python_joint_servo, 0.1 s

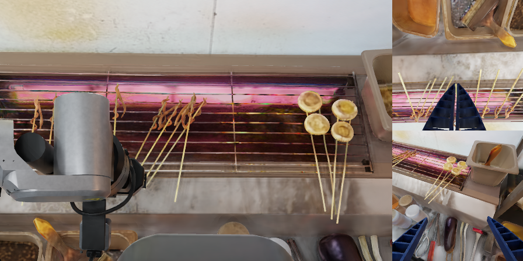R joints 62 -49 -69 -129 56 -57 43, 243 -411 290, 74 33 -59, 40 -92 -1, 102. L joints -113 64 -92 -123 -87 -71 6, 348 108 214, 22 1 -98, 0 100 1, 3. Camera 16 -4 1043, 47 -4 -88, -1 -100 4
right.servo_j([1.077, -0.851, -1.199, -2.255, 0.970, -1.003, 0.746])
right.gripper.move(0.102)
left.servo_j([-1.974, 1.116, -1.598, -2.151, -1.524, -1.234, 0.096])
left.gripper.move(0.003)

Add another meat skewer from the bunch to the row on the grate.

left.servo_j([-1.925, 1.140, -1.639, -2.191, -1.604, -1.192, 0.069])
left.gripper.move(0.000)
